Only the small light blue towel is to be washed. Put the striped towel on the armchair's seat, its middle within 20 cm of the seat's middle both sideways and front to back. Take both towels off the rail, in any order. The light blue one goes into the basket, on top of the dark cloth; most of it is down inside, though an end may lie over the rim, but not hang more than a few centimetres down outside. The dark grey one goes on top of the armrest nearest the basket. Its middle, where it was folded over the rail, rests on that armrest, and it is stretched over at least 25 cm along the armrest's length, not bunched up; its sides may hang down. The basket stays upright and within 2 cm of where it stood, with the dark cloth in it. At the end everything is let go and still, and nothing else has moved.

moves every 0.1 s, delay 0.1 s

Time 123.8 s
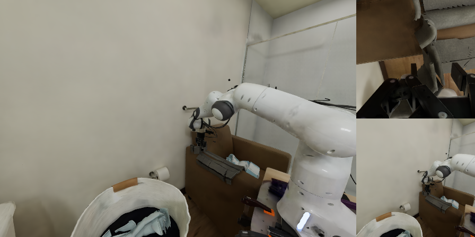C513 R551626502503600498544497410052e565507397

R502444491
R507438486497499500500
R512436483497498500500
R523438478497497500511
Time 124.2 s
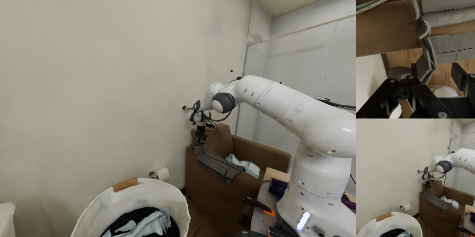C513 R553609502503600499545497411052e565496394

R532441474498496501511e515438477
R539444471498495502518e520437476
R542445469498494502509
R542445471500494503517
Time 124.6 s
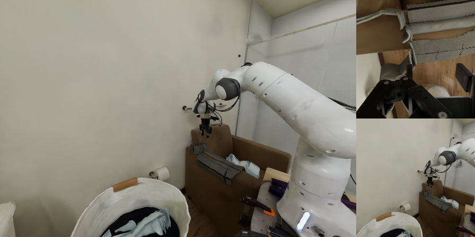C513 R564592497503600498549497413071e568481388

R542445472501494503510
R540445473501494503517
R539445474502493502509
R525460481501495502508
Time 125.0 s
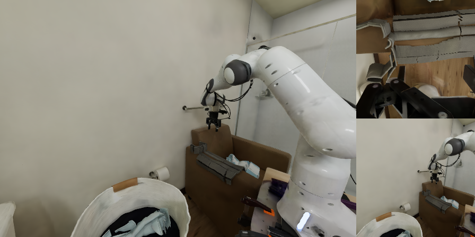C513 R578576491502600499555498416089e575467381

R512476487501497502500
R502489493
R499497498
R499499502
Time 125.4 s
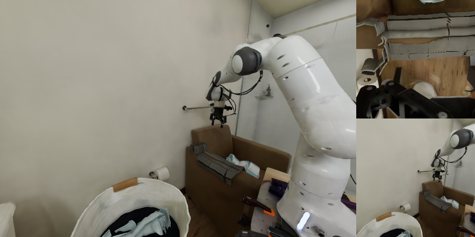C513 R581570487499600499556500417089e579460376

R500498504
R501497505
R501497505
R501497504
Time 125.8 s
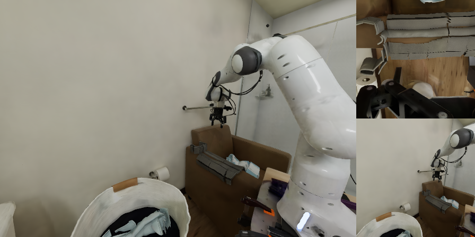C513 R580570487499600500557500418089e579460376

R501498503
R500498503
R499498502
R499499502
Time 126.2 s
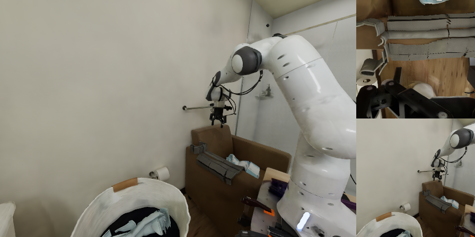C513 R581570487500600500557500418089e579460376

hold
hold
hold
hold
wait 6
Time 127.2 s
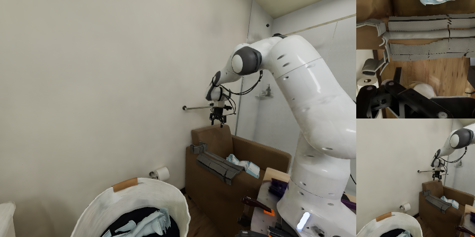C513 R581570488500600500557500418089e579460376

hold
hold
hold
hold
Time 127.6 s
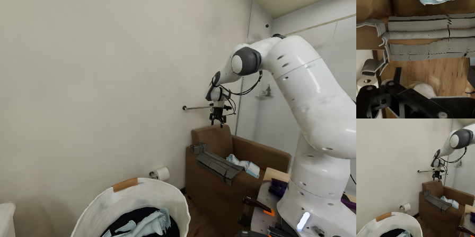C513 R580570488500600500557500418089e579461376

done
